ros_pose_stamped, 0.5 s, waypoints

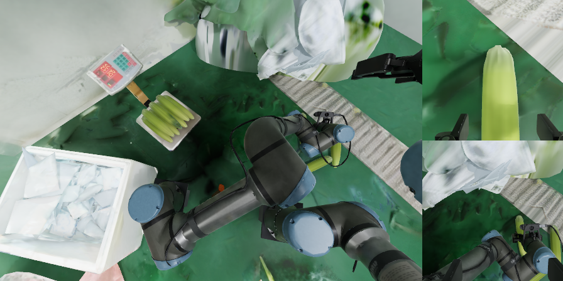R 377 -300 672, 48 2 -88, 1 -100 -2, 87. L 519 -435 75, 48 3 -88, 7 -100 0, 73. Camera 77 4 1003, 28 12 -95, 16 -98 -8
right_pose: {position: {x: 0.3769, y: -0.2996, z: 0.6720}, orientation: {x: -0.969, y: -0.003, z: -0.248, w: 0.011}}
right_gripper: {position: 0.0875}
left_pose: {position: {x: 0.5187, y: -0.4346, z: 0.0751}, orientation: {x: -0.968, y: -0.033, z: -0.248, w: 0.009}}
left_gripper: {position: 0.0727}

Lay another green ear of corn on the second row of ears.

right_gripper: {position: 0.0876}
left_pose: {position: {x: 0.5213, y: -0.4335, z: 0.0241}, orientation: {x: -0.968, y: -0.032, z: -0.248, w: 0.009}}
left_gripper: {position: 0.0723}
